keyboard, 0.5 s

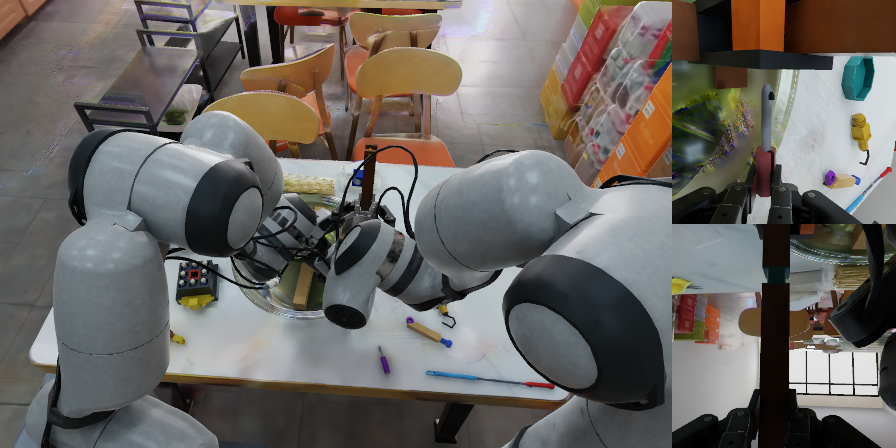R 68 722 658, 15 26 95, -99 0 16, 25. L 51 926 555, 65 73 -21, 72 -68 -11, 16. Camera 952, 0 78 63, 100 0 0

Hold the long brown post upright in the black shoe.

R> x25 L> d1 w4 x16
